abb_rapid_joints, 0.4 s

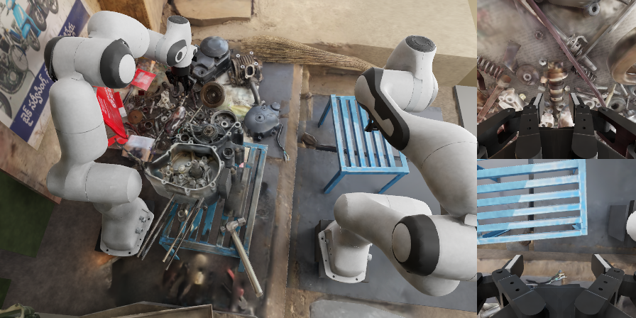R joints 1 -40 0 -153 1 112 45, 333 -391 318, 0 1 -100, -100 -1 0, 85. L joints 1 29 -13 -115 10 130 -46, 542 294 71, -20 6 -98, -30 -95 0, 33. Camera -282 -17 1219, 42 3 -91, 11 -99 2
T_ROB_R: MoveAbsJ [1.0,-39.9,0.4,-152.8,0.7,112.5,45.2], vmax, fine, tool0;
T_ROB_R: g_MoveTo 84.9;
T_ROB_L: MoveAbsJ [1.4,28.9,-13.2,-114.6,10.2,130.3,-46.2], vmax, fine, tool0;
T_ROB_L: g_MoveTo 32.8;

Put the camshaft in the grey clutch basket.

T_ROB_L: MoveAbsJ [1.1,30.6,-12.7,-115.5,10.8,133.0,-46.6], vmax, fine, tool0;
